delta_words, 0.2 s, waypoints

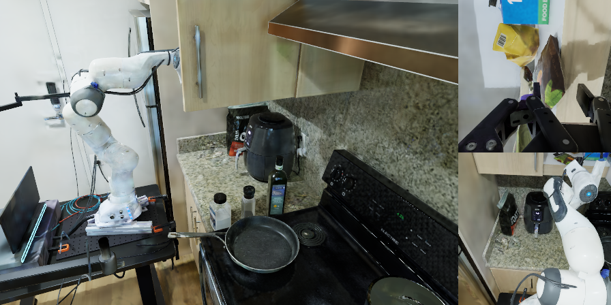R 125 256 1239, 93 12 35, -11 99 -4, 47. Camera 920, 0 47 88, 100 0 0

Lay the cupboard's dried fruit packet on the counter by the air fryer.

R right 11 up 3 away 4 tipaway 0 open 1
